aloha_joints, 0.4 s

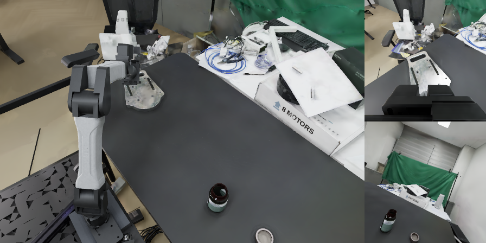R joints 47 129 98 -12 -2 -2, 391 422 121, 47 56 -68, 76 -65 0, 0. Camera 28 -381 862, 40 51 -76, 79 -62 0
[0.814, 2.255, 1.710, -0.208, -0.040, -0.036, 0.00]

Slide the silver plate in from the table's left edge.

[0.833, 2.484, 1.982, -0.264, -0.018, -0.010, 0.00]
